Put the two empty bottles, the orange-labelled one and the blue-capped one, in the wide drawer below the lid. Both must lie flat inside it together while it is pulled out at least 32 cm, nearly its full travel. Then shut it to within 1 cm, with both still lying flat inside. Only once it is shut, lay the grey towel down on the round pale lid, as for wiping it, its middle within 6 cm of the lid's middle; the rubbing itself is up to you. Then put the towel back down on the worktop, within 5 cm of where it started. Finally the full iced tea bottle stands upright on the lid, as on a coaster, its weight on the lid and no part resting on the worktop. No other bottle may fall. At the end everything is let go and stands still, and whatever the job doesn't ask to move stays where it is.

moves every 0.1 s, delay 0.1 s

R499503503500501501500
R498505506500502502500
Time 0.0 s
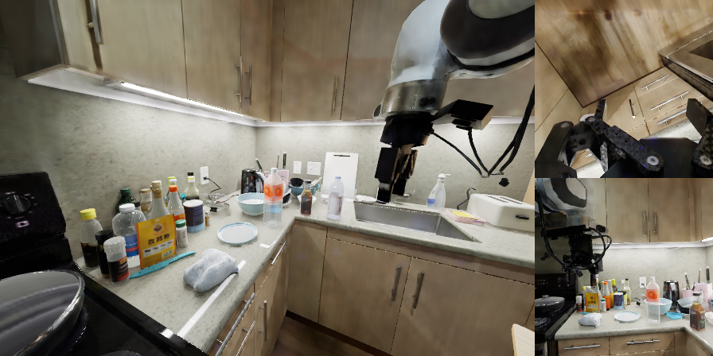C511 R565527343497600500421497438087e643445251

R496512513499504505500
R494518520499506508500
R492527527498509511500
R491532531498510512500
R491535534498511513500
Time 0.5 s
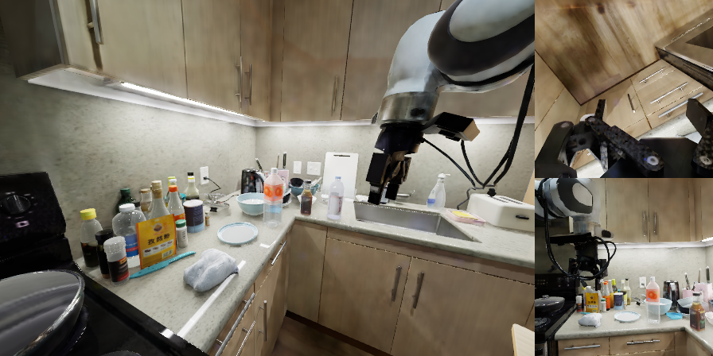C511 R563533349489599499418490444087e641444255

R491535535498510513500
R491535536498510514500
R491534536499510514500
R491534536499510513500
R490534535499510513500
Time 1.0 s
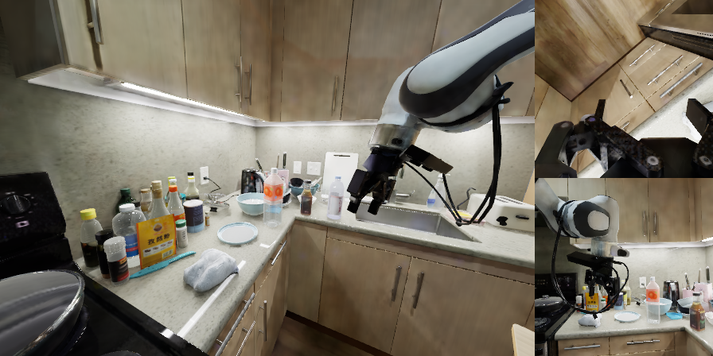C511 R560545362473596499413475457087e635441266

R489534535499510513500
R488534535499510513500
R489534536499510513500
R488533538499509513500
R488532540500509512500
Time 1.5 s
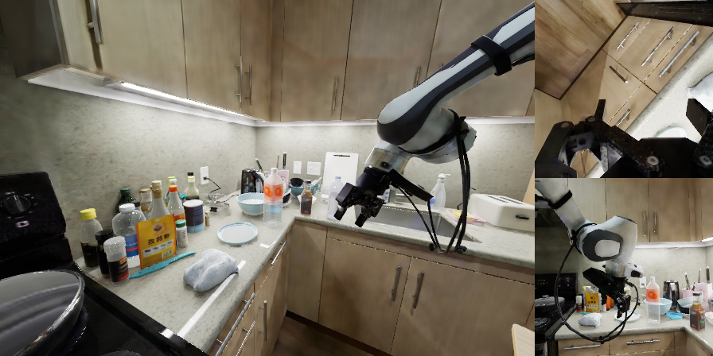C511 R556557373456590501414459470087e627441279

R488533542500510512500
R488533543500510511500
R488534543500510511500
R489534544501510511500
R488534544501510511500
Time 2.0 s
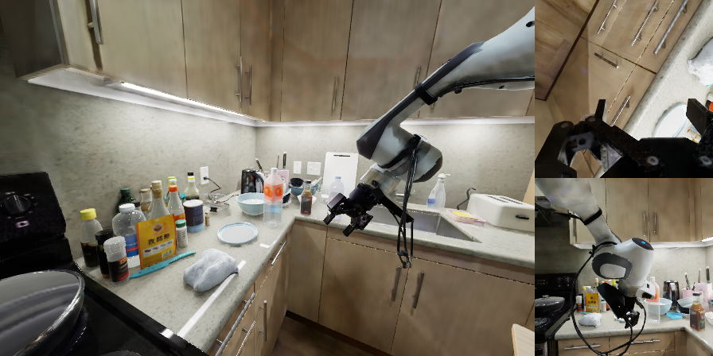C511 R552570387442581508419443484087e614445294

R488534543500509511500
R488534543499509512500
R490533544499509513500
R490533544500509513500
R490533544500509513500
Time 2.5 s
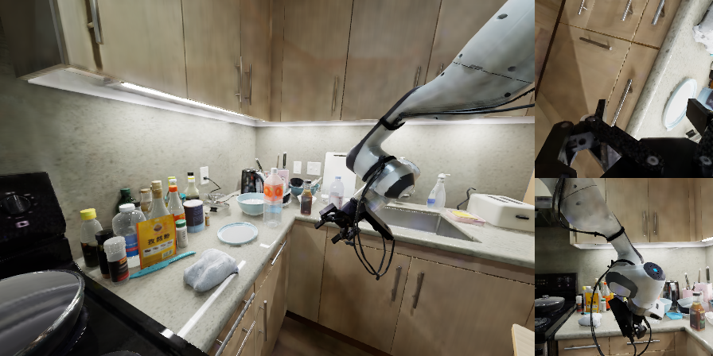C511 R549582400432572515427432496087e603453308

R489533543500509514500
R488533542500509514500
R488533543500510514500
R488533543500510514500
R488533542500510514500
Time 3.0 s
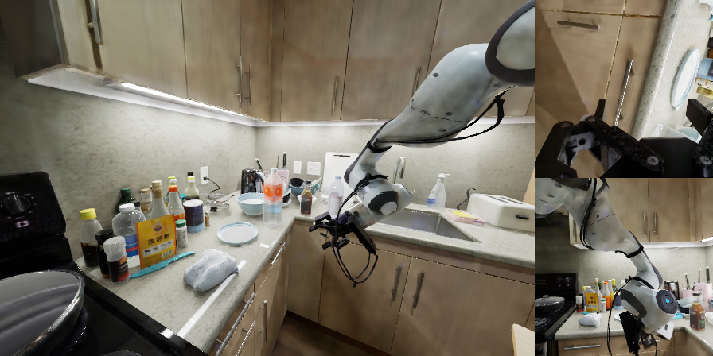C511 R545594413424561523439421507087e596465322

R488533542500510514500
R489531540500509513500
R492523532500507510500
R493519529500506509500
R493514526501505508500
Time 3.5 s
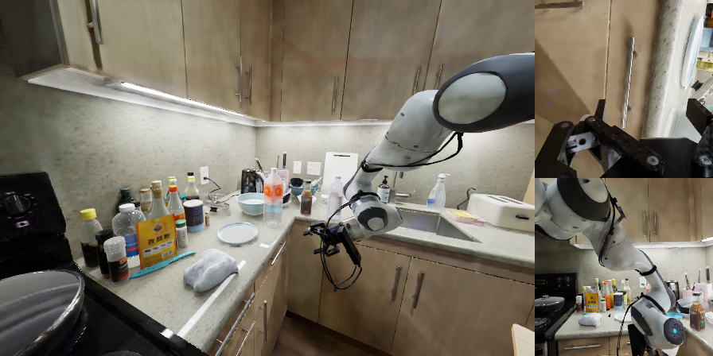C511 R543605423420552530450415514087e594477332

R493511524501505508500
R495510521501505508500
R496507516501504506500
R497506513501503505500
R497504512501503505500
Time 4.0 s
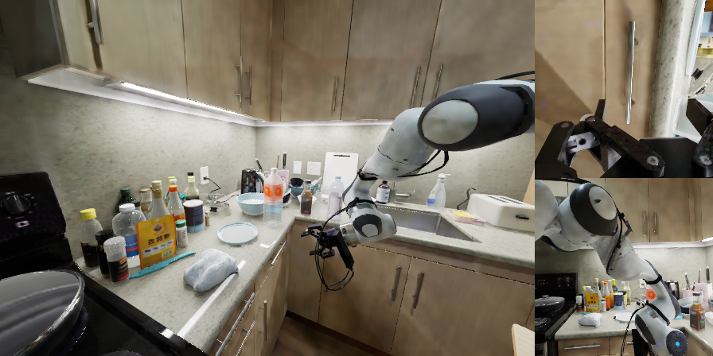C511 R541609428419548533455412516087e593483336

R497503512501503505500
R498504512501503505500
R498505512501503505500
R498504511501503505500
R498502509501502504500
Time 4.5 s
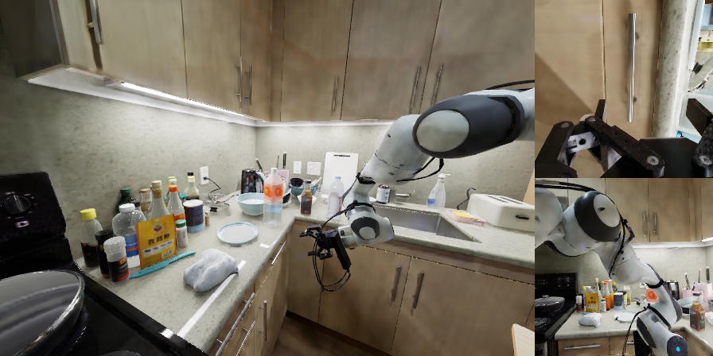C511 R541611431418545535458411518087e593486338

R499500506501501504500
R499498505501501503500
R500497505501501503500
R500497504501501503500
R500498503
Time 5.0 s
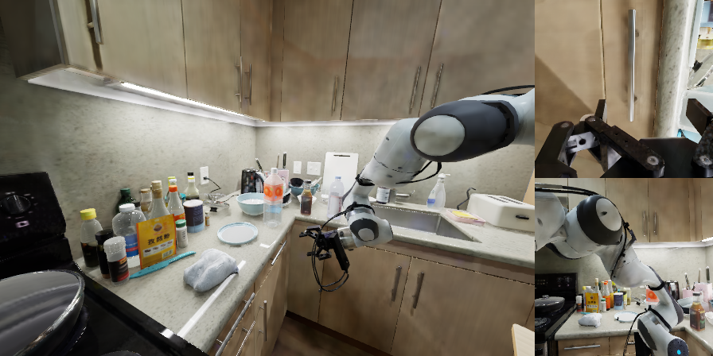C511 R540611432418544536460410518087e593487339

R500499502
hold
hold
hold
hold
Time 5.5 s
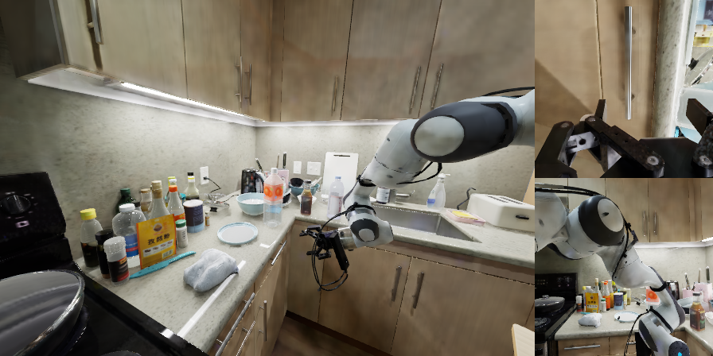C511 R540611433417542537462409517087e594488339

hold
hold
R498502500500500499461
R495505500500500499461
R487510502500500499463
R481516503500500499473
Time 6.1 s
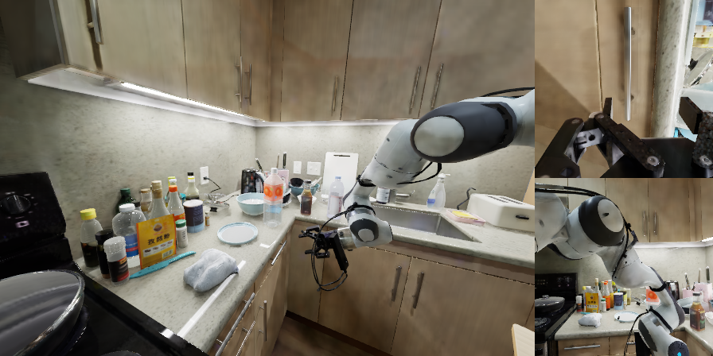C511 R539611433417542537462409517065e594489340

R473523505500500499482
R469528506500501498492
R466531509499501497500
R466531511499501496500
R475523510499500496500
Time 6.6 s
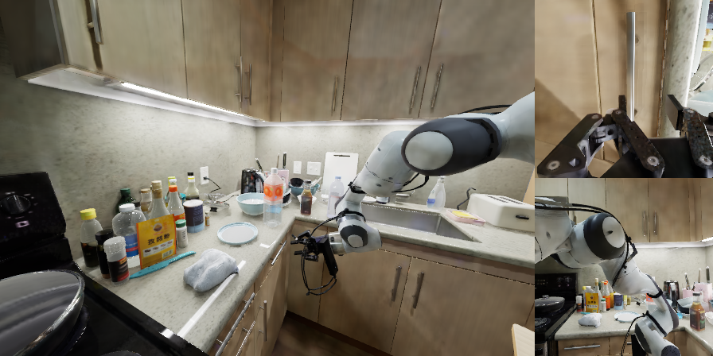C511 R528618434416540537464408516048e591496341

R478520512499501497500
R481517513499501497500
R482516513498502497500
R486513509498502497500
R487512508497502497500
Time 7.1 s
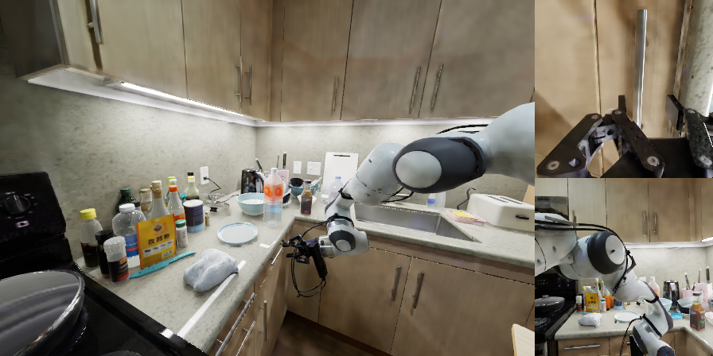C511 R521623437416539537463408514048e588504342

R488511506497502497500
R489511506497502497500
R489510506497502497500
R490510505497501497500
R490510505497501497500
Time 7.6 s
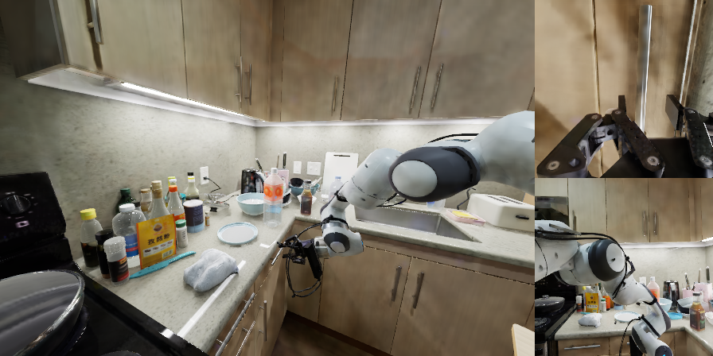C511 R517625439416539537464408515048e586508343

R490510505497501497500
R492509503497501497500
R494508502497501497500
R496507501497501497500
R498506500497502496500
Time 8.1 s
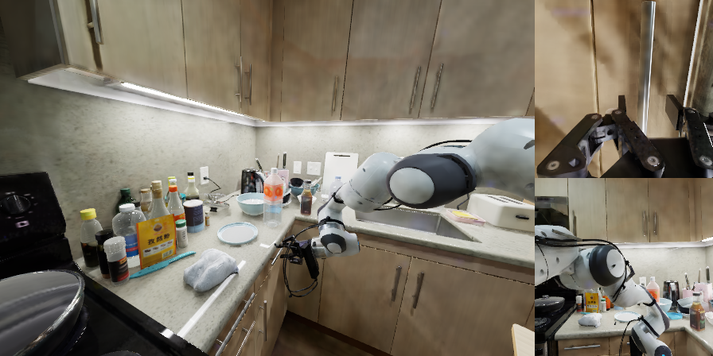C511 R515626440416539537464408515048e586510343

R499505500497502496500
R498504500497502497500
R498503499498501497500
R499502499
hold
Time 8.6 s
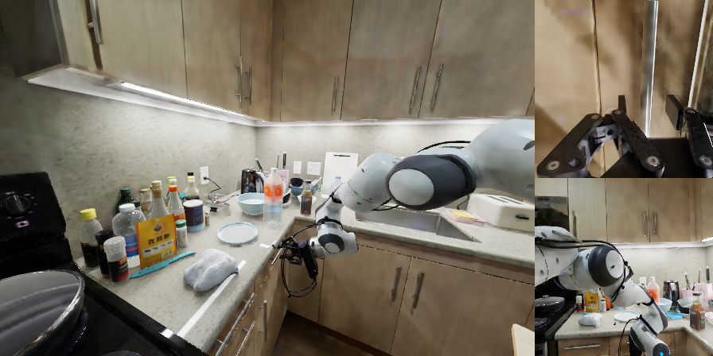C511 R514627440417542537462409517048e585511342

R502500500
R502500500
hold
hold
hold
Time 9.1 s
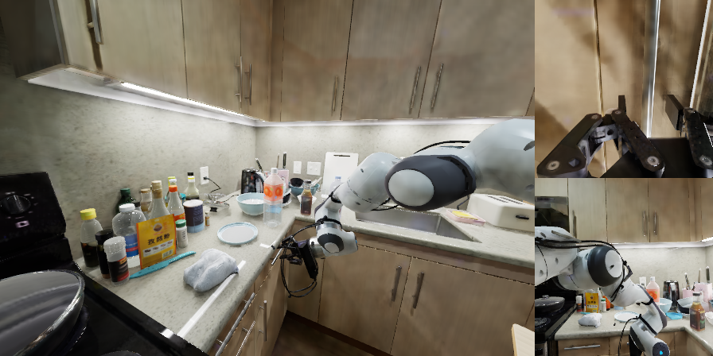C511 R515627441418543538461410517048e584511342

hold
R500500499500499500460
R500500499500499500460
R500500499500499501460
R500500499500499501464
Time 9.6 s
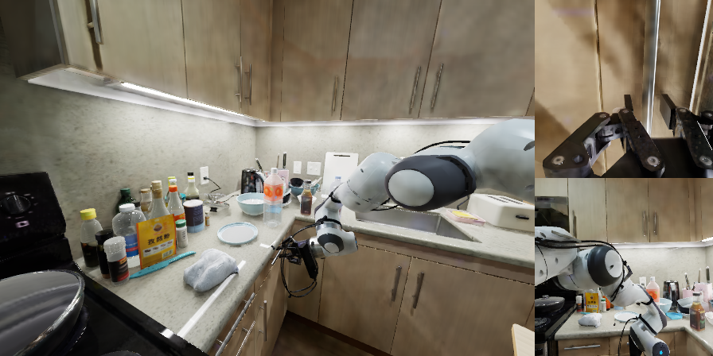C511 R515627441418543538461410517026e584511342

R500500499500499501473
R500500499500499501483
R501501499500500500486
R501501499500500500486
R501501499500500500486
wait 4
R504501497
R508501495
R518500491
R527500487
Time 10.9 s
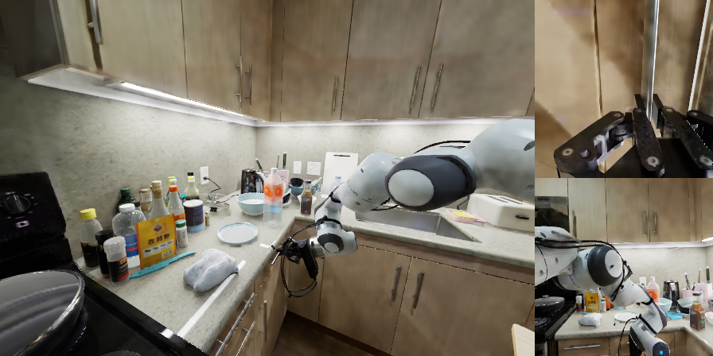C511 R515627441418542537461409517013e585510342

R540500481
R550500477
R556500474
R560500472
R561500471
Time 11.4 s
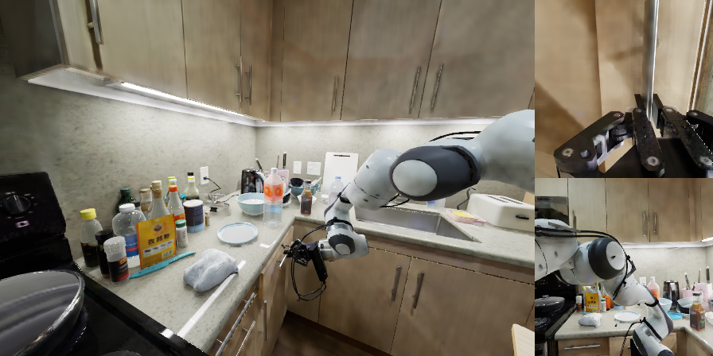C511 R526627435416541537463409517013e588505343

R561500471
R561500471
R560500472
R559500472
R559500472
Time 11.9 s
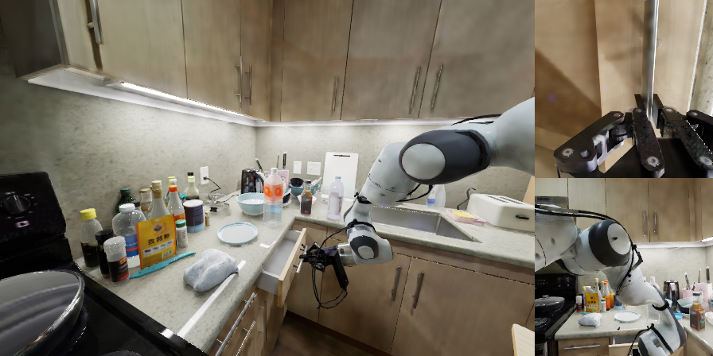C511 R545627427416541537463409517013e595497344

R558500472
R558500473
R557500473
R557500473
R557500473
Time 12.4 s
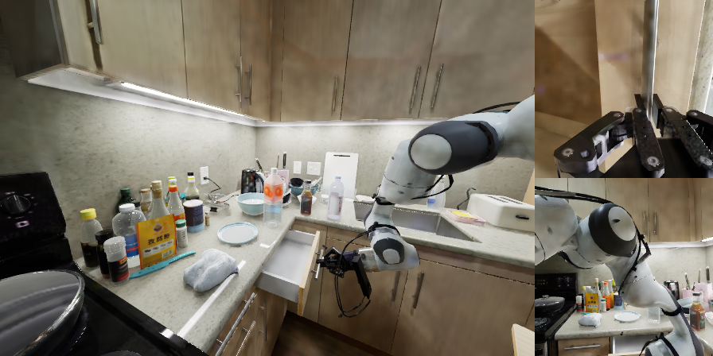C511 R561627420416541537463409517013e601493345

R556500473
R556500473
R553500475
R542500480
R536500482
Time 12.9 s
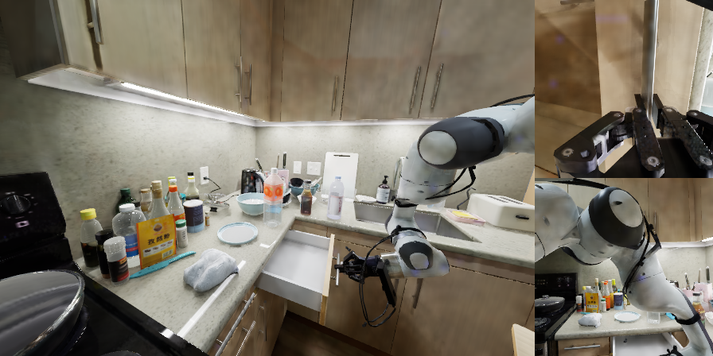C511 R577626412416541537463409517013e607491346

R531501485
R528501486
R526501487
R521501489
R519501490
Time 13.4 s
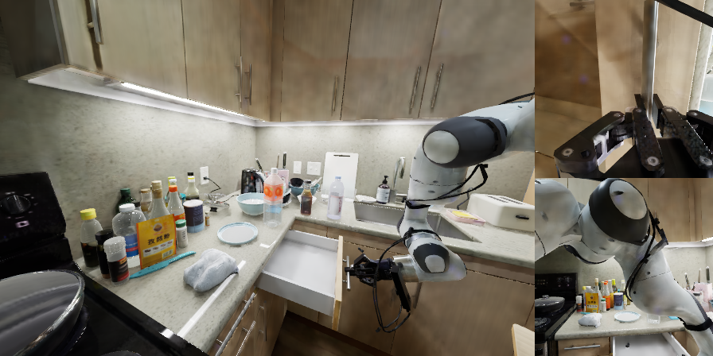C511 R585626409417541537463409517013e611490346

R518501490
R518501490
R519501490
R520501490
R518501490
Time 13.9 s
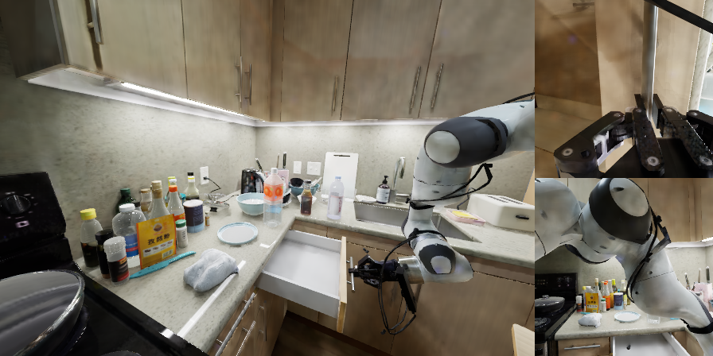C511 R588626408417541537463409517013e612489346

R516501491
R513501493
R511501494
R510501494
R509501494
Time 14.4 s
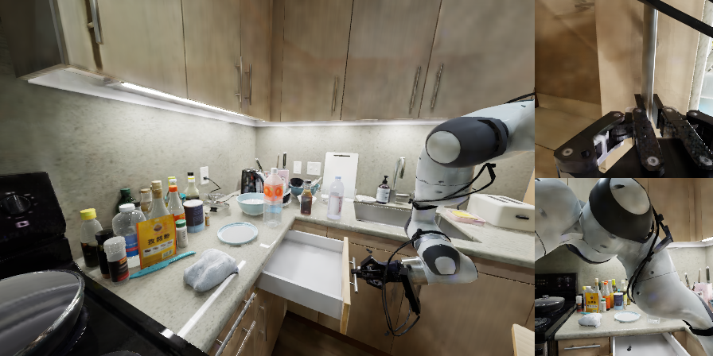C511 R589626407417541537463409517013e613489346

R509501494
R507501495
R504501497
hold
R497501499
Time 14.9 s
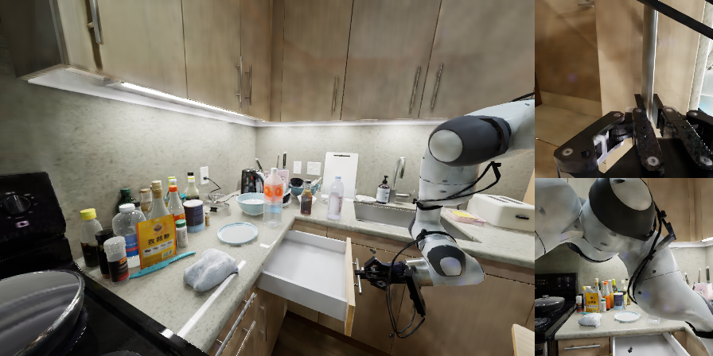C511 R592626406417542538462409517013e615489346

R496501500
R496501500
R496501500
R496501500
R496501500
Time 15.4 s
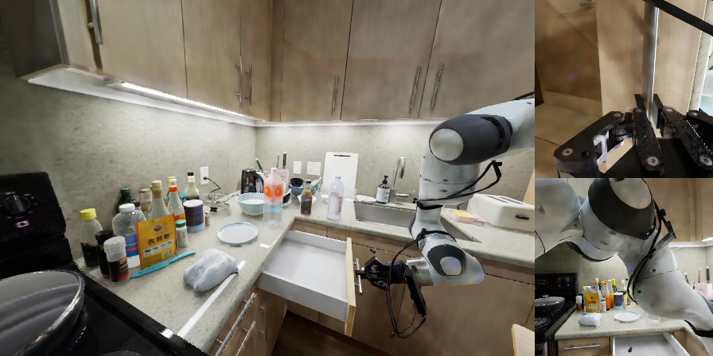C511 R593626406418543538461410517013e615488346

R496501500
R496501500
R496501500500499500540
R496501500500499500540
R496500500500499501540
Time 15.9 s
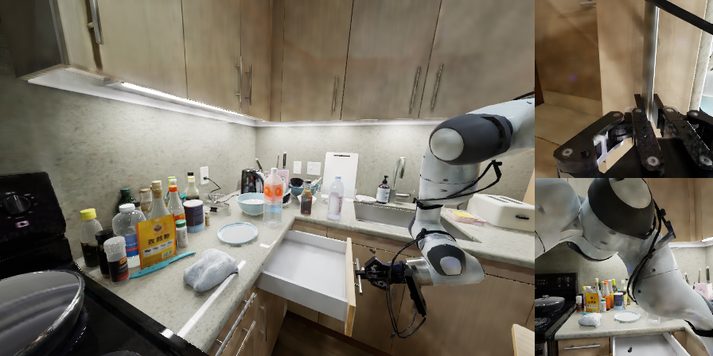C511 R592627404418544536460410518022e615488346

R498497506501500502540
R503495509501501502531
R505495510501502502523
R505495509501502502514
R504496508501502502505
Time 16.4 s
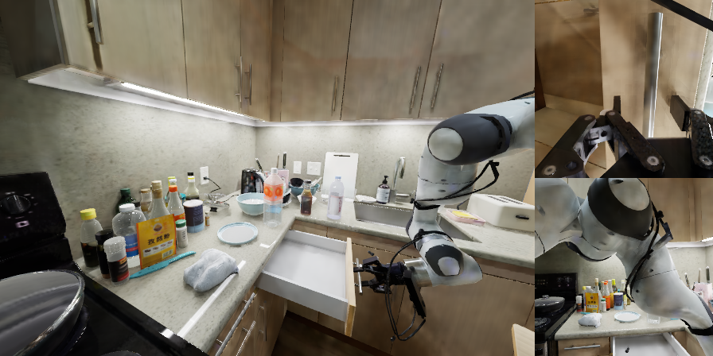C511 R591627404418544536459410517063e614488346

R503497506
R501498503
R500498502
hold
hold
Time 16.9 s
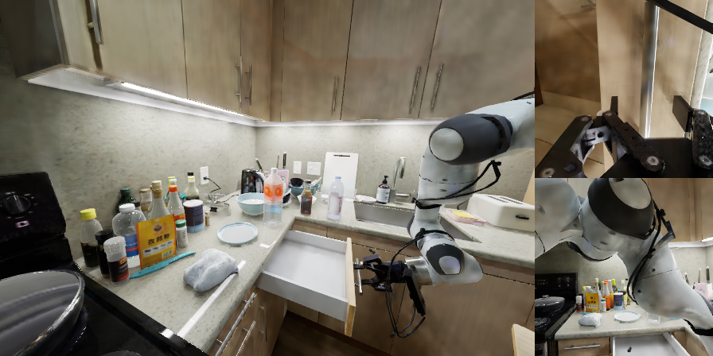C511 R592626406417543537461410517062e615488346

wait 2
R503500499
R506498498
R515493494
R522488490
R527476485
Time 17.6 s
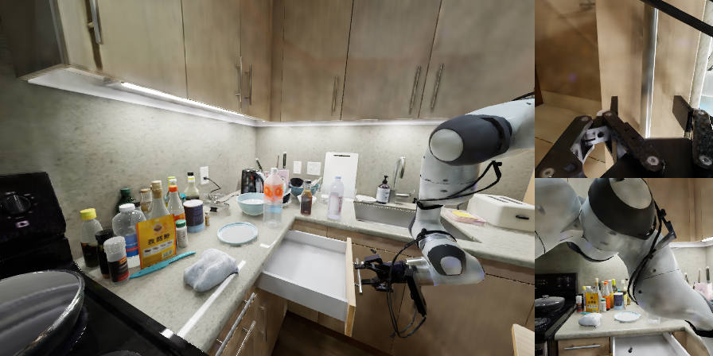C511 R595626406418542538462409517062e616487345

R528465481
R519448483499498501500
R510434487498499501500
R494426495494501504500
R481423501491502506500
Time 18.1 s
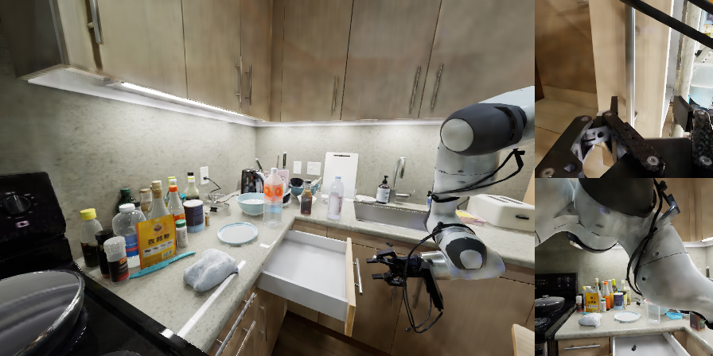C511 R603613405417540539464409519062e618479341

R468430507486504508500
R460439512482506509500
R454447515479507510500
R452452518478508511500
R453454522478509512500
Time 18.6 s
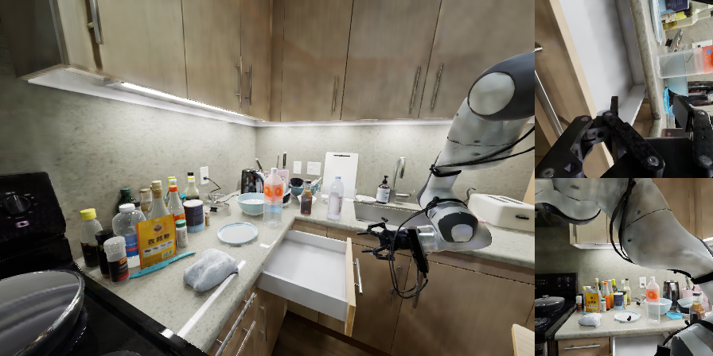C511 R589590413414533538483410540062e618466331

R455454527478511512500
R456454529478512512500
R456454530478512512500
R455454530478512513500
R455454531478511513500
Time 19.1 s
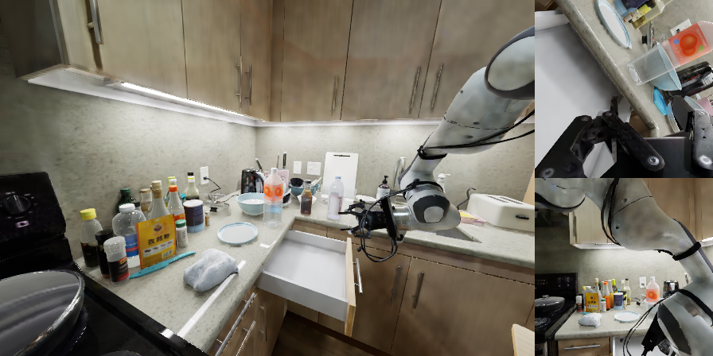C511 R570571426413526541509425566062e614461325

R455454531478511513500
R456455531478512513500
R456455531478512513500
R455455531478512513500
R455455531478512513500
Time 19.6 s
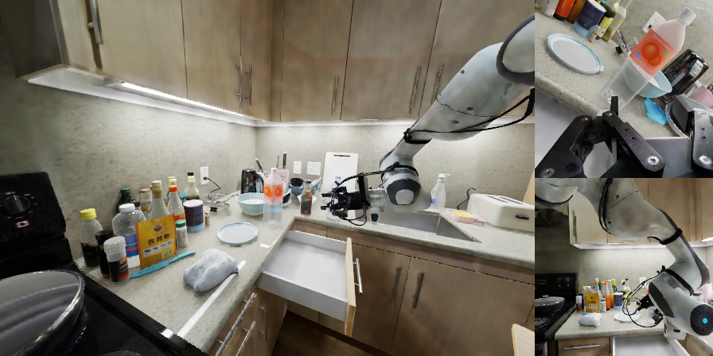C511 R555556437413520546529447579062e611459322

R455455532478512513500
R455455532478512513500
R455456532478512513500
R456457531478512513500
R457459531479511513500
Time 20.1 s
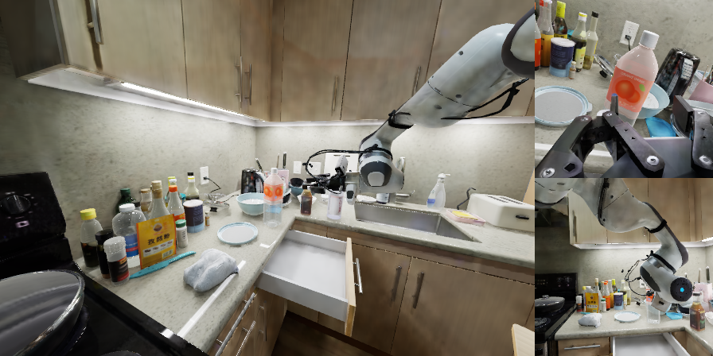C511 R538538449416517552548477585062e607459320

R462466529481510511500
R467473527483509509500
R479487520489507505500
R488497513493505502500
R494503508496504500500
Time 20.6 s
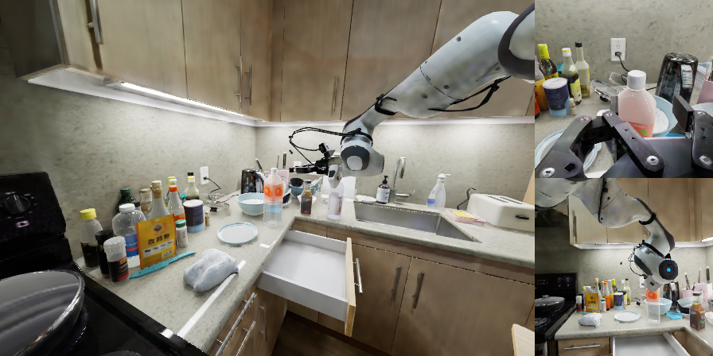C511 R527526456418516556556499583062e604460321

R497505505498503499500
R497504503498502499500
R497503502
R497501501
R497501500
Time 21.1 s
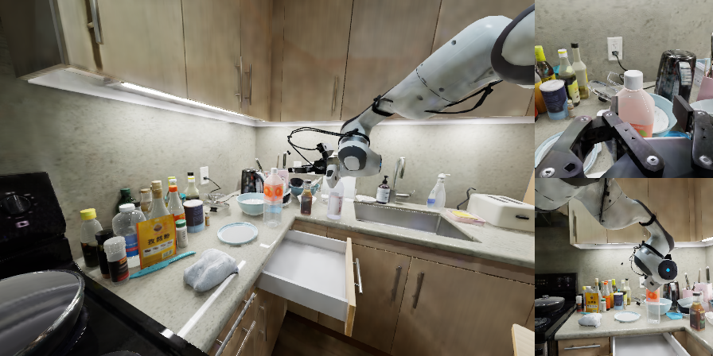C511 R527528457419517557558500582062e603461322

hold
hold
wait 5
R498500502
R496500504
R488502508
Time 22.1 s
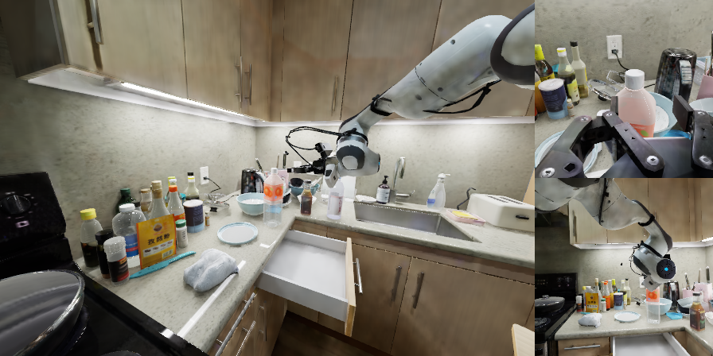C511 R526528458420517557558500581062e602462322

R481503512
R472506517
R466507521
R463508524
R464508524
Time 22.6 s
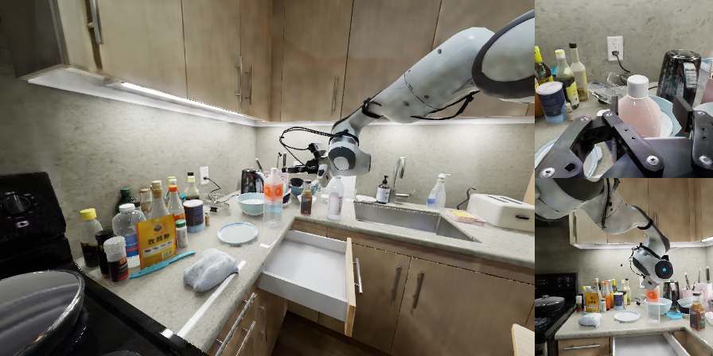C511 R518529462420517557558501582062e598467326

R472507520
R477506519
R481504517
R482503515
R484503512
